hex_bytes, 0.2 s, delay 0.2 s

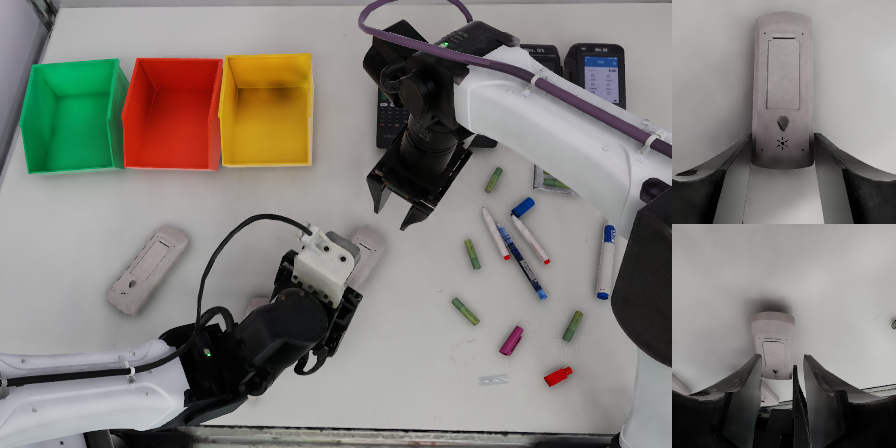R 53 613 301, -8 100 4, 82 9 -57, 34. L -35 671 205, 45 56 69, 83 2 -56, 49. Camera 703, -3 91 42, 100 4 0

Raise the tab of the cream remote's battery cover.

7EF8048258008008009B27EB8008117F97FA807A83
